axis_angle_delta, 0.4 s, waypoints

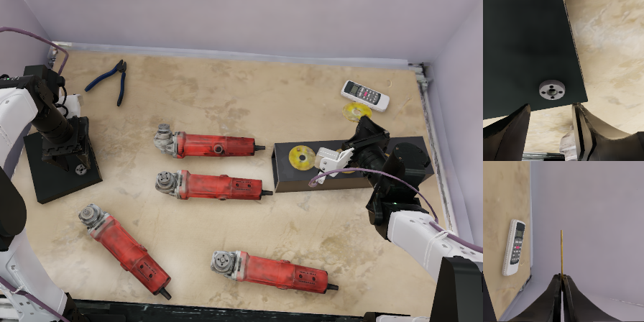R 444 -297 167, 91 33 -25, 23 9 97, 1. L 367 371 61, 0 0 -100, 18 -98 0, 46. Camera 42 -24 822, 41 -1 -91, 3 -100 2

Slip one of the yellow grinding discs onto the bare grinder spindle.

right position: -1.9 16.9 -0.4; rotation: -0.01 0.07 1.00 22.9; gripper: 0.0
left gripper: 4.6
